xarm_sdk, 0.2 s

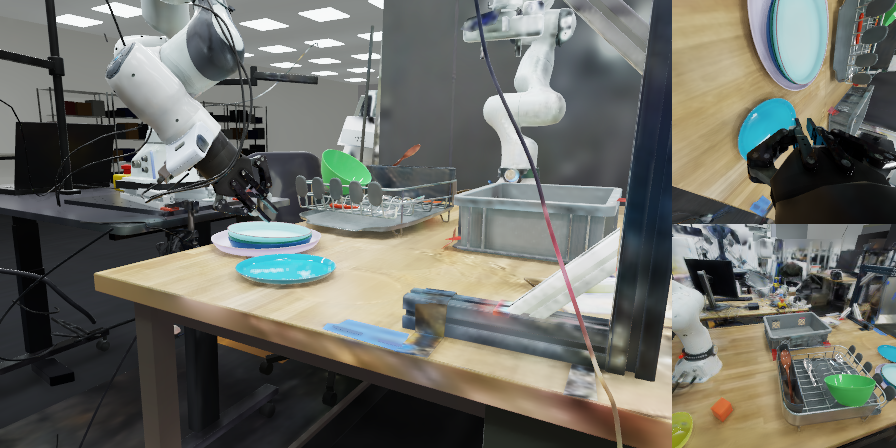R 538 -233 105, 29 61 -73, 27 68 68, 18. Camera 1098 -900 237, -52 84 -18, 85 53 0
arm.set_servo_cartesian([538.1, -233.3, 104.7, 137.1, 2.1, 156.8])
arm.set_gripper_position(169)

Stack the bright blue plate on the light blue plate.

arm.set_servo_cartesian([540.1, -327.2, 59.1, 132.4, 0.4, 155.3])
arm.set_gripper_position(165)
